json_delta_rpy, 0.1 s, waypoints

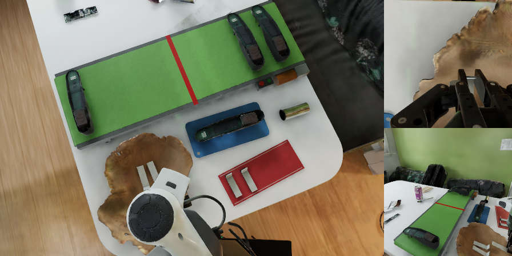R 272 231 59, 0 0 -100, -42 91 0, 18. Camera 298 178 854, 24 0 -97, 5 -100 1

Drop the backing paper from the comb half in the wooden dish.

{"arm": {"position": {"x": -2.2, "y": -1.9, "z": 0.4}, "rotation": {"roll": 0.1, "pitch": -0.3, "yaw": -0.4}, "grip": 0.00}}
